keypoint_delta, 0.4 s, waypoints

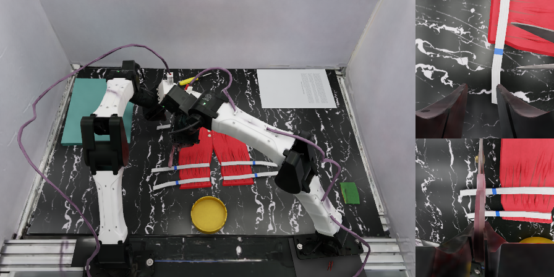R -72 793 476, -27 90 34, 95 30 -3, 9. L -140 874 646, 70 70 16, 17 6 -98, 34. Camera 945, 2 85 53, 100 -2 0

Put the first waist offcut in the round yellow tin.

R502512509511505496494499497 L495524489495504480494512489
